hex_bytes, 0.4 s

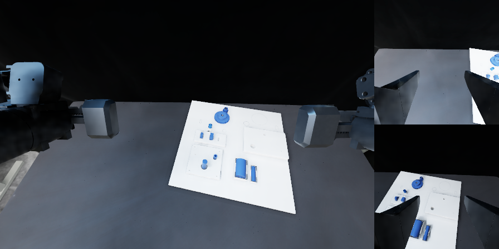R 258 245 193, -1 62 79, 100 1 1, 61. L -211 250 218, 5 61 79, 100 -3 -5, 62. Camera 537, -2 81 58, 100 2 0

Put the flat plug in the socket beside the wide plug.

8008008008008008004B07EA7897478028428034A8
